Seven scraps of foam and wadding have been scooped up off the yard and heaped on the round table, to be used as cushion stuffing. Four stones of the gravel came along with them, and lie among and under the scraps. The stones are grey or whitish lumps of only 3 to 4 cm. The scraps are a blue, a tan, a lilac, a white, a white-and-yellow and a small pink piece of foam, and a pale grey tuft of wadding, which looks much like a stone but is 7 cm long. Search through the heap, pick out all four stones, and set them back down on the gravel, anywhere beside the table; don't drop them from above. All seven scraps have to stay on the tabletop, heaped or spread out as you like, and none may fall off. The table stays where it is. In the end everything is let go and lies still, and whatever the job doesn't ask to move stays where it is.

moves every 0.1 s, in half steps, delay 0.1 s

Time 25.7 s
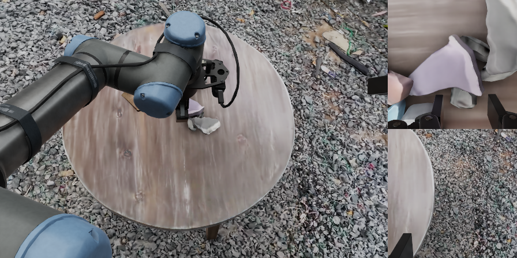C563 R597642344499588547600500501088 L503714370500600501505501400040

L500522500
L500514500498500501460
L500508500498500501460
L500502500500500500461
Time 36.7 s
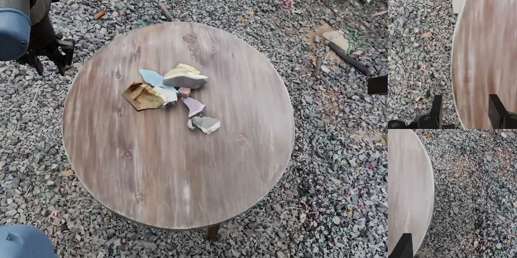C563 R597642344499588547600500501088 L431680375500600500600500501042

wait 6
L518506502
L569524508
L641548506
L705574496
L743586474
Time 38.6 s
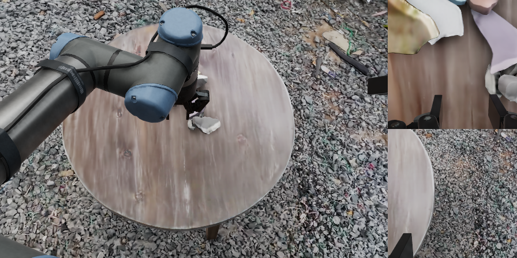C563 R597642344499588547600500501088 L501704362500600500600500501042

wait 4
L500510500500498500508
L500520500499496498508
L502528499499494498508
L502530499
L502530499498494501500
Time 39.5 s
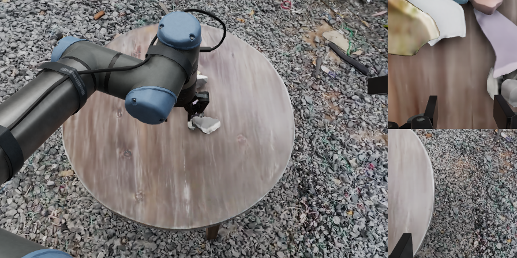C563 R597642344499588547600500501088 L501707362500600500600500504050

L503530498
L502528499
L502528499
L512520496
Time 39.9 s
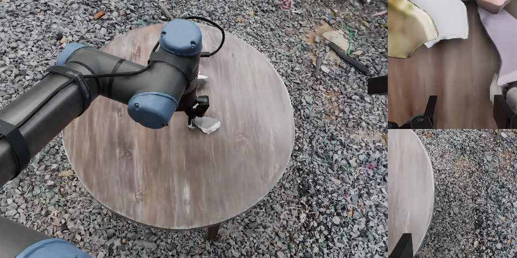C563 R597642344499588547600500501088 L501712362500600499600500506050

L523510494
L523502494
L519500496
L518502495
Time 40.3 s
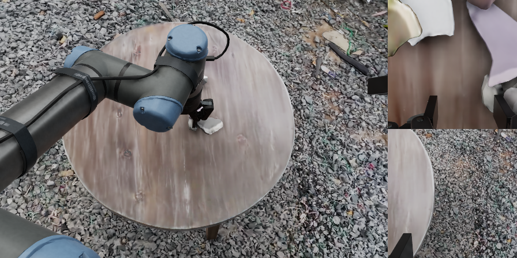C563 R597642344499588547600500501088 L504714361500600499600500506050

L520502493
L518504495
L519504496
L519504496
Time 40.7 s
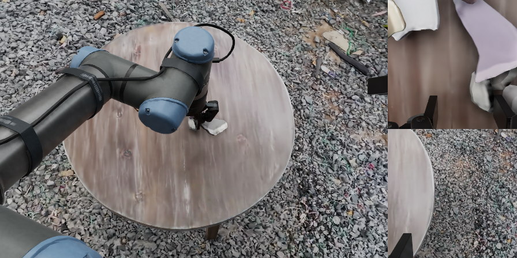C563 R597642344499588547600500501088 L507715360500600499600500506050

L518502497
L513502498
L513504498
L510504498
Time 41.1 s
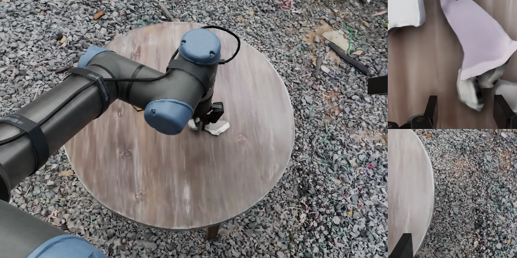C563 R597642344499588547600500501088 L510715360500600499600500506050

L510504498
L509502499
L510502500
L509502499
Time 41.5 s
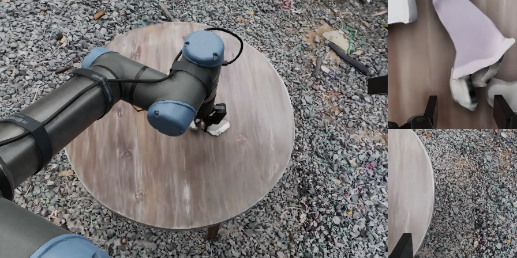C563 R597642344499588547600500501088 L511716359500600499600500506050

L498492501
L490484502
L488484504
L496490501
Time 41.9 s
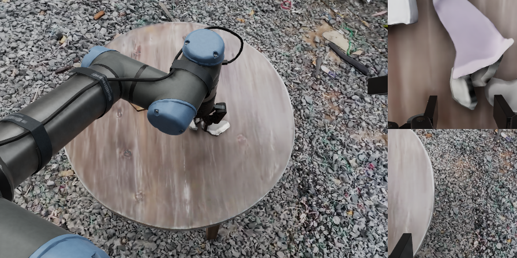C563 R597642344499588547600500501088 L511715360500600499600500506050

L500496500
hold
hold
hold
L500496490502488499486
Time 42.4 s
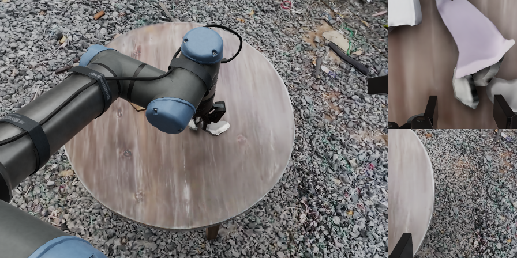C563 R597642344499588547600500501088 L511714360500600499600500506050

L502494482502478499486
L504504478502480499487
L505516482500492500500
L502520499
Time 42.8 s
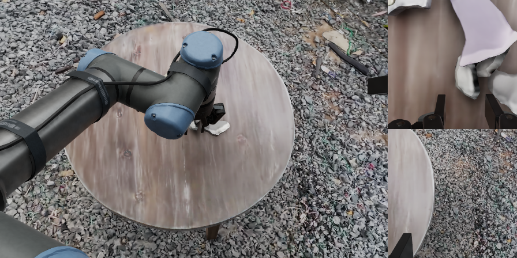C563 R597642344499588547600500501088 L511714357500600500599500516036

L499516513
L498510526
L498506528
L499502520500500500464
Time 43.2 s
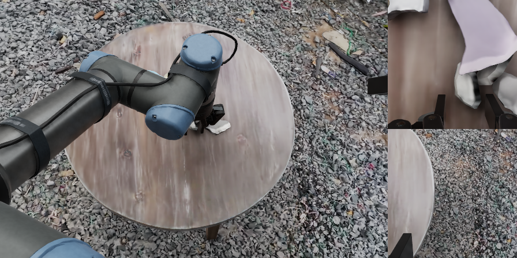C563 R597642344499588547600500501088 L511716359500600500599500516036

L499502508500500500464
L498502501500500500465
L500502500500500500478
L500502500500500500478
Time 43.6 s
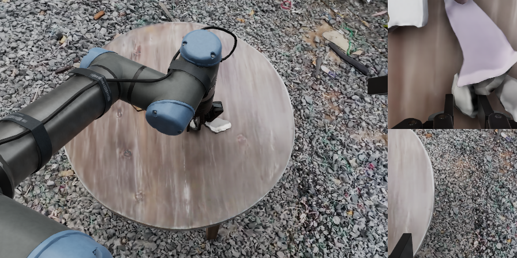C563 R597642344499588547600500501088 L511716361500600500599500516022

L500502500500500500478
L500480490
L501460480
L485424486
L471402503
L436402523
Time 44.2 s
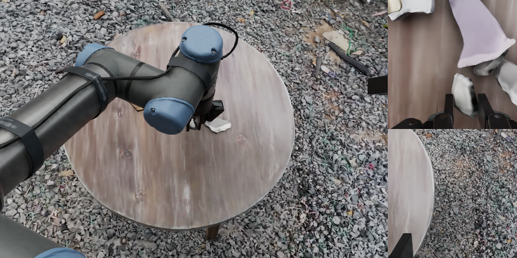C563 R597642344499588547600500501088 L509708359500600500599500516022

L414416531
L395428535
L396426536
L393428536
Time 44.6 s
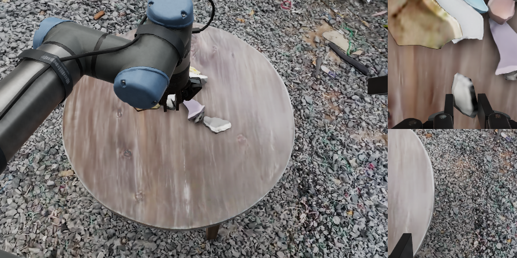C563 R597642344499588547600500501088 L494693364500600500599500516022

L394428537
L395428535
L396428536
L395428535
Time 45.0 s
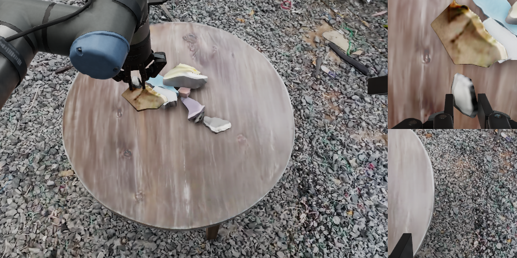C563 R597642344499588547600500501088 L475681370500600500599500516022

L396428536
L395428535
L395428535
L395430535
